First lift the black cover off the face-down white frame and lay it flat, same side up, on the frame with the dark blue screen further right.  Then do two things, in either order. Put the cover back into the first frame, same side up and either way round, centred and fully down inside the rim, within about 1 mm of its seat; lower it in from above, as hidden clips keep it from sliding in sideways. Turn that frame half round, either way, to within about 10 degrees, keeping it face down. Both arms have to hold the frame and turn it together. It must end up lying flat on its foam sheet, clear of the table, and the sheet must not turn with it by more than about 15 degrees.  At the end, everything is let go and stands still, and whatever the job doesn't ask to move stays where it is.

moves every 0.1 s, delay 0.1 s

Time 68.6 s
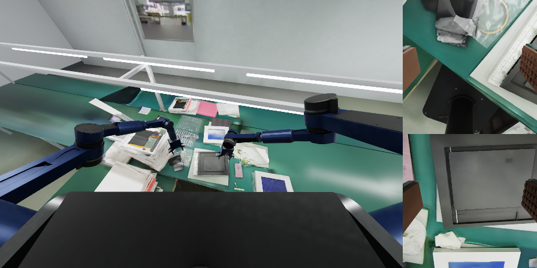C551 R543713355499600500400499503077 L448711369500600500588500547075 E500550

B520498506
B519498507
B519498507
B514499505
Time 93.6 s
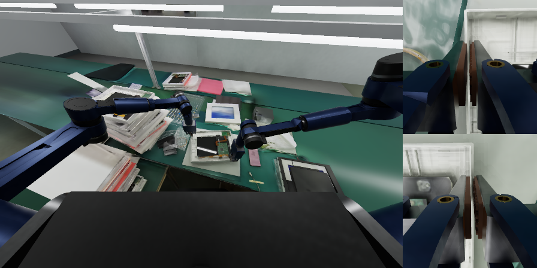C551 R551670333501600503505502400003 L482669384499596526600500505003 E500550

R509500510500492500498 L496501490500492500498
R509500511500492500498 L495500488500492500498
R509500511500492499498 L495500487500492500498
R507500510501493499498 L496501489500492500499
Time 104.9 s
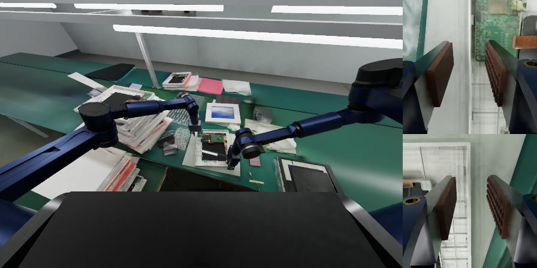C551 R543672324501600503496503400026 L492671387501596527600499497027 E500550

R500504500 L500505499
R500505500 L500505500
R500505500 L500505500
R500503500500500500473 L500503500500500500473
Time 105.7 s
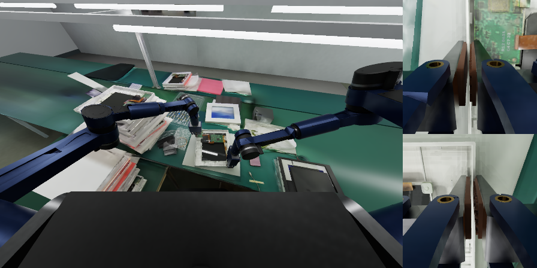C551 R543674325501600503496503400003 L492673387502596527600500496002 E500550

hold
R500492499 L500492500
R500482499 L500482499
R505488504500496500498 L497488495500497500498
R510497508500492500498 L493498493500492500498
R512500508500491499498 L493501491500491500498
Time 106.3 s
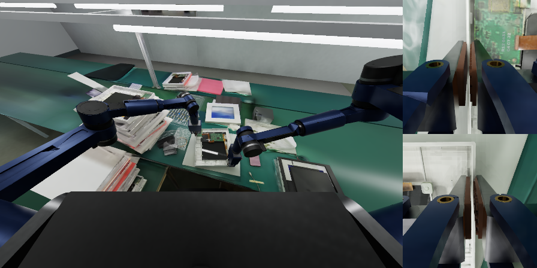C551 R546670326501600503502503400003 L491669385500596526600500503003 E500550

R511500507500492499498 L494500491500493500498
R509500508500492500498 L495500491500493500498
R510500509500492500498 L495501490500492500498
R511500509500492500498 L495501489500492499498
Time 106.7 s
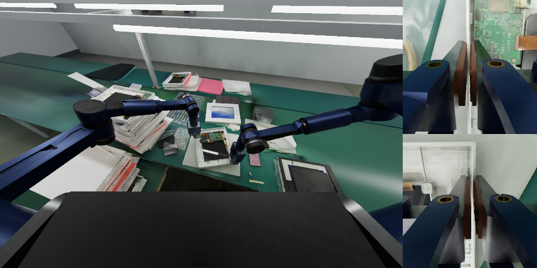C551 R550670329501600503515502401003 L488669381496596526599500516003 E500550

R509500509500492500498 L495501490500493499498
R509500509500492500498 L495500491500493500498
R509500510500492500498 L496500489500492500498
R510500511500492500498 L496501489500492500498
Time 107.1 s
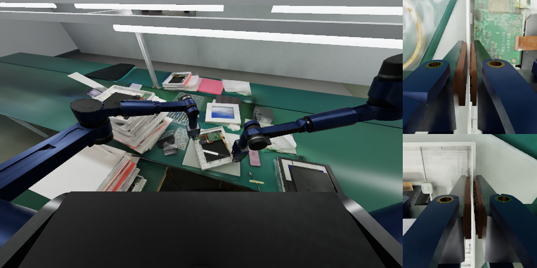C551 R554670333501600503528502404003 L486669376494596526596499528003 E500550

R508500510501492500498 L496501490500493500498
R508500510501492499498 L497500490500493500498
R507500511500492499498 L498501489500492500498
R507500512500492500498 L498501489500492500498
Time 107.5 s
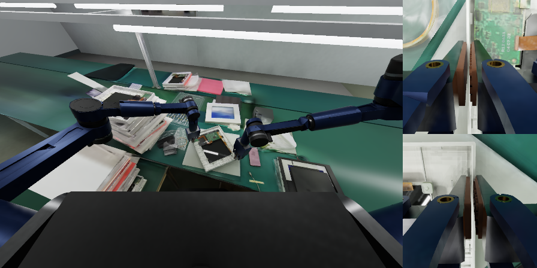C551 R558670337501600503540502408003 L484669371491597524591498541003 E500550

R507500510500493500498 L498500490500493500498
R507500511500492500498 L499500489500493500498
R506500512500492500498 L499501488500492500498
R506500513500491499498 L499501488500492500498
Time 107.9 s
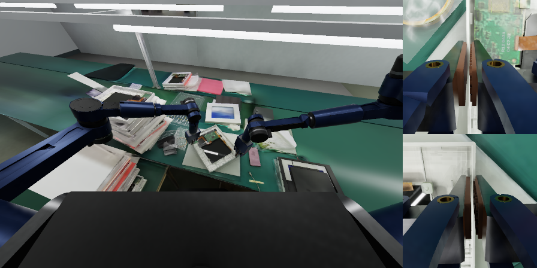C551 R561669342501600503552502414003 L484669366488597523585498552003 E500550

R506500512500492500498 L499500489500493500498
R505499511500493500498 L500501490500493500498
R505500512500491500498 L501501489500492499498
R504500513500491500498 L501500488500492499498
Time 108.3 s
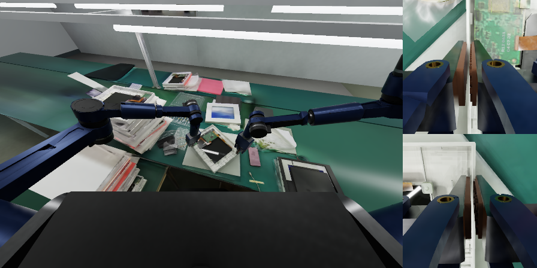C551 R563669347501600503562502422003 L483670361486597521578498563003 E500550

R504500512500492499498 L500500489500492500498
R503500513500493500498 L502501489499493500498
R502500513500492500498 L503501489499492500498
R503500514500491499498 L502501489500492500498
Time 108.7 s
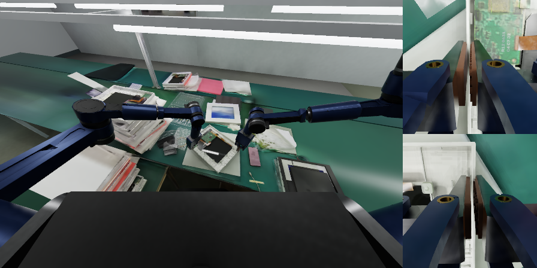C551 R564669353501600503572502430003 L484670357483597519569498572003 E500550

R502500513500492500498 L502501489500493500498
R501500512500493500498 L503500489500493500498
R501500513500492500498 L504500489500492500498
R501499514500491500498 L504501489500492500498
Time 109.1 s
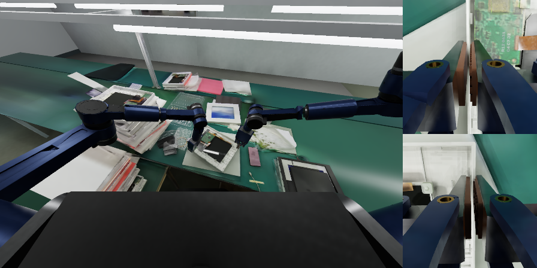C551 R565669358501600503580501440003 L485670352481597516559498580003 E500550

R501499513500492499498 L504501490500492500498
R500500512500493500498 L504501490500493500498
R499500513500492500498 L506500489500493499498
R499500514500491499498 L506500489500492499498
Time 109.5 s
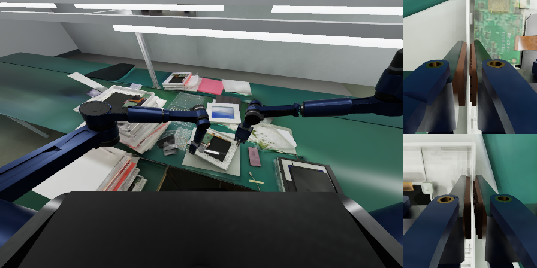C551 R565669364501600503587501451003 L487670347480597514548498587003 E500550

R498500513500492500498 L505501490500493500498
R498500513500492500498 L505501491500492500498
R498500513500492500498 L506500491500492500498
R496500513500492500498 L507500490499492500498
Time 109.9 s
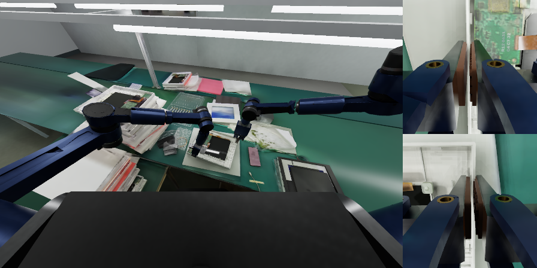C551 R565668370500600503593501463003 L489670343478597511537497593003 E500550

R497500513500492500498 L507501490499492500498
R497500512500492500498 L507501491500493500498
R496500513500492499498 L508501491500493499498
R495500513500492500498 L508501491500492499498
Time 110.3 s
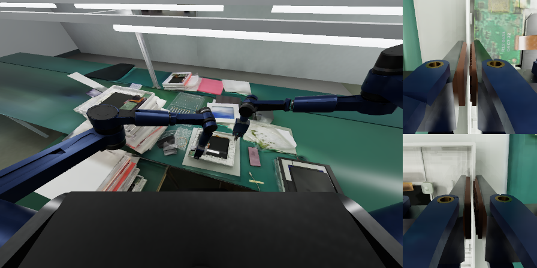C551 R563668375501600503597500476003 L492670338478597508524498597002 E500550

R495500512500493500498 L507500492500493500499
R495500512500492500498 L508500492500492500498
R493500512500492500498 L509501492500492500499
R493500513500492499498 L510501492500492500499
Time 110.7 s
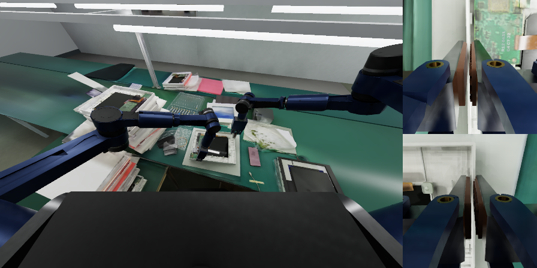C551 R561668381500600503599500489003 L495670335477597505511498599002 E500550

R494500512500492500498 L509500492500493500499
R496505506500496500498 L505506495500497500499
R499511501 L501511499
R500511500 L500510500
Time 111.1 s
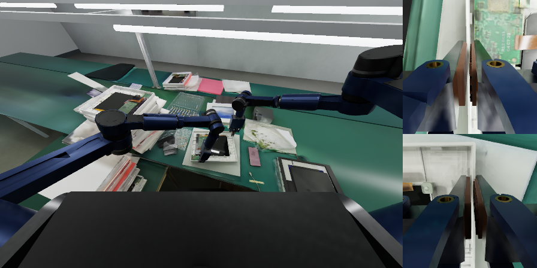C551 R560670384501600503600499495003 L497672333477597503505498600003 E500550

R500508500 L500508500
R500504500500500500526 L500505499500500500526
R500502500500500500526 L500502500500500500526
R500501500500500500520 L500500500499501500521
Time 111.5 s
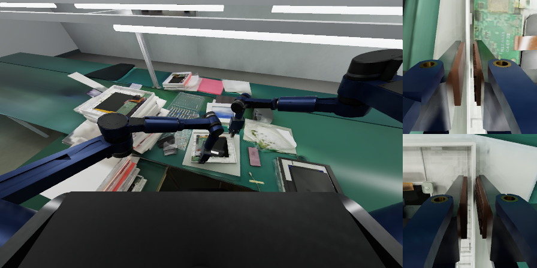C551 R560672383501600502600499496024 L497674333476597504503497600023 E500550

L500500500499502500505
hold
hold
hold
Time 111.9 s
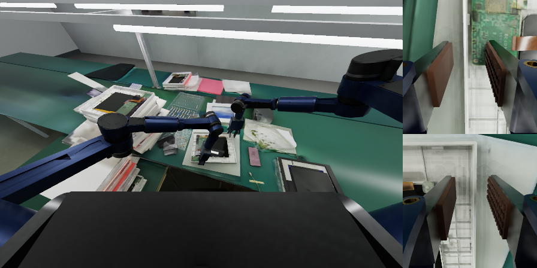C551 R560672383501600502600499496027 L497674333477597503504498600027 E500550

R500488500 L500488500
R500475500 L500475500
R516472493501508500540 L497472508500500498540
R534473485501517500540 L494474515500500497540
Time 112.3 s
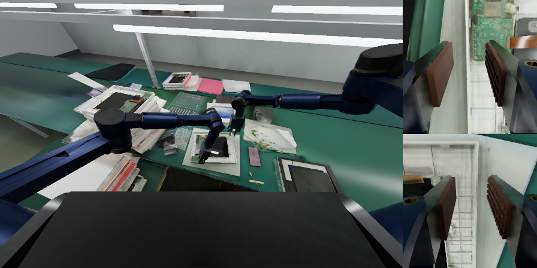C551 R560664381500600503600500491039 L497666334478597503505498600039 E500550

R539473482500518500535 L492474517500500497536
R541473484500518500516 L492473517500500496518
R541473483500519500506 L493473517500500496507
R540473483500519500500 L493474517500500497500
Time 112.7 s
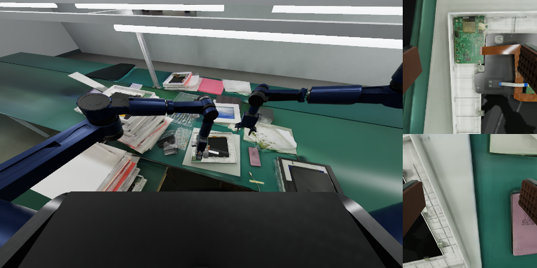C551 R578653373501600502593499462074 L494655341483598502504498600074 E500550

R540473483501518500500 L492474517500500497500
R540473483501518500500 L492473516500500497500
R540473484500519500500 L493473516499500496500
R541473484500519500500 L493474517499500496500
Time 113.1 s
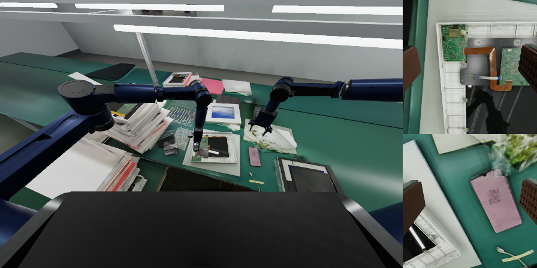C551 R595641365502600502578499438074 L491643348488599501504499600074 E500550

R540473484501519500500 L492474517500500497500
R540473483501519500500 L493473516500500497500
R539473483500519500500 L493473516500500496500
R539473483500519500500 L493474517500500496500
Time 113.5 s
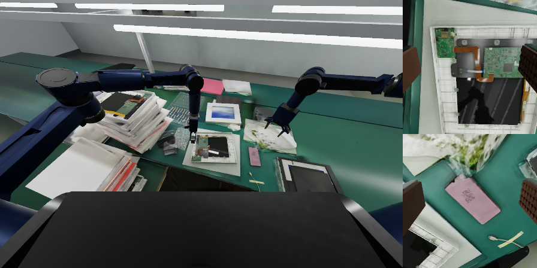C551 R611630357503600501557499418074 L488631354493600501504500600074 E500550

R540473483501519500500 L492474517500500497500
R540473483501519500500 L492473516500500497500
R539473483500519500500 L493473516499500496500
R539473483500519501500 L493473517499500496500
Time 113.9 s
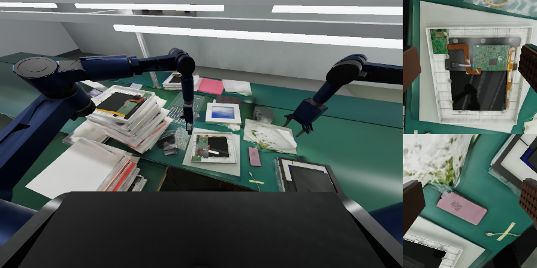C551 R628618348503600500532499405074 L485620361499600500505500600074 E500550

R522485491501511501500 L495485510
R506496498501503500500 L499497503
hold
hold
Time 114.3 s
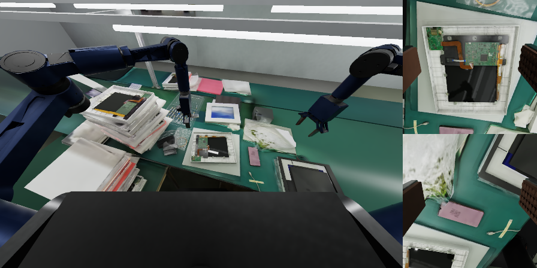C551 R634614346503600500522500403074 L484615364501600500504500600074 E500550

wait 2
R500503500500502500500
R502511498499507502500
R505521496497514504500
R509529493496522505500
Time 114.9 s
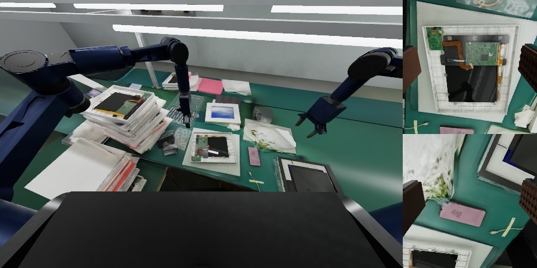C551 R634618345500600498511498401074 L484615364501600500504500600074 E500550

R513536491495528505500
R520541488495532505500
R526544486495536504500
R533546484494540503500
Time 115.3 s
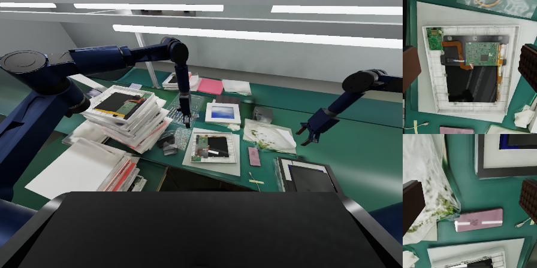C551 R643638340488599495456490411074 L484615364501600500504500600074 E500550

R541546480494542501500
R549546476495544499500
R555542472495543497500
R559536470496541495500
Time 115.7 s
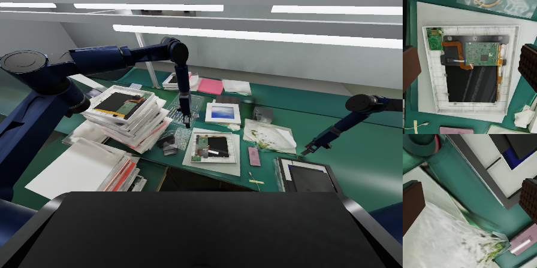C551 R661654332486599496413486452074 L484615364501600500504500600074 E500550

R560530469497538494500
R560524469498534493500
R555518471499530493500
R546512473499524494500
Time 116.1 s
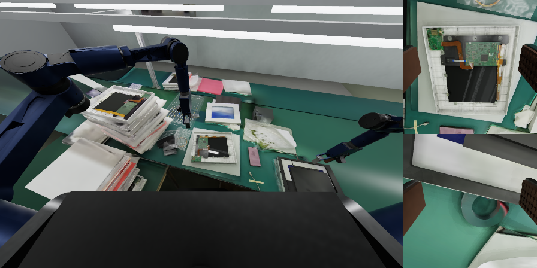C551 R685665320494600500400494505074 L484615365501600500504500600074 E500550

R536508478499517495500
R521504488500509497500
R507501495500503499500
hold
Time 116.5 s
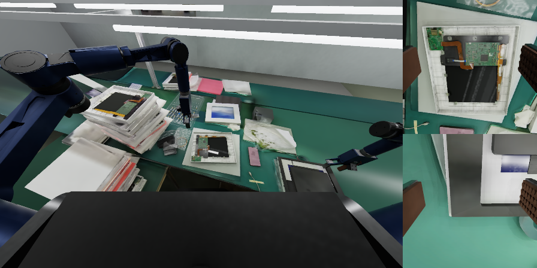C551 R695667314499600500402499521074 L484615365501600500504500600074 E500550

hold
hold
hold
R500502500500500500473
R501503499500500500473
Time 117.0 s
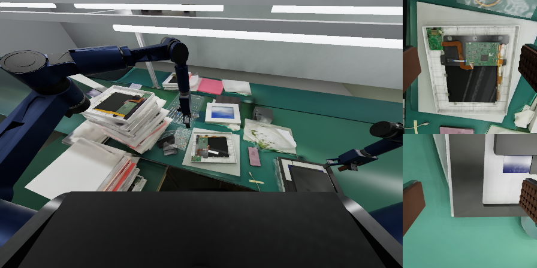C551 R695667314499600500402499521067 L484615365501600500504500600074 E500550

R501503499500500500481
R501502499
R500502499
R500502499
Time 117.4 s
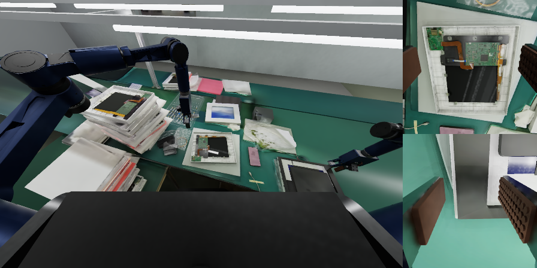C551 R696668313499600500402499522046 L484615365501600500504500600074 E500550

R501502500
R501503500
R500503500
R499503500
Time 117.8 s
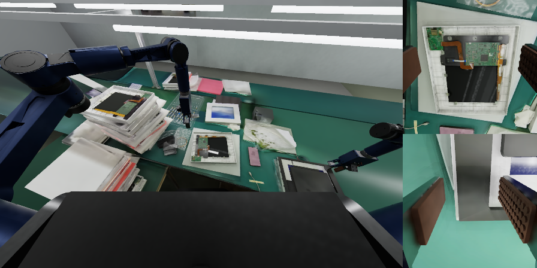C551 R696669313499600500402499522046 L484615365501600500504500600074 E500550

R500503500
R500503500
R500502500
R500502500
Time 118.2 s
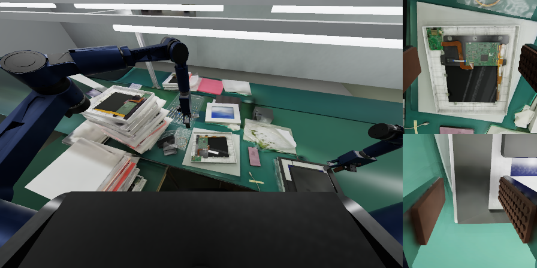C551 R696670313499600500402499522046 L484615365501600500504500600074 E500550

R500503500
R500503500
R500503500
R500503500
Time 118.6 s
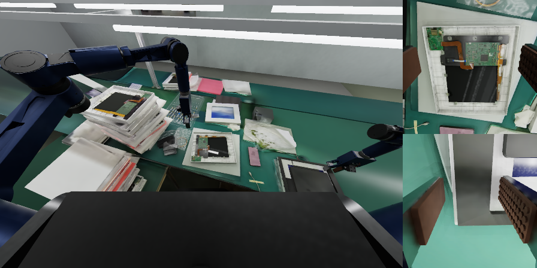C551 R696671313499600500402499522047 L484615365501600500504500600074 E500550

R500500500
R500500500
R500500500
R500499500
R499498500
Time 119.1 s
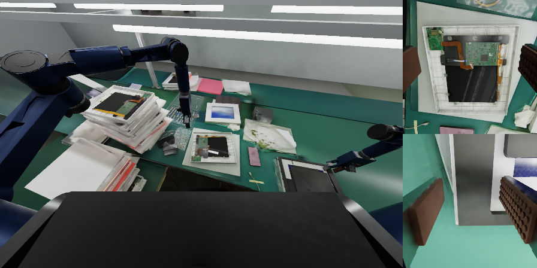C551 R696671313499600500402499522047 L484615365501600500504500600074 E500550

R499498500
hold
hold
hold
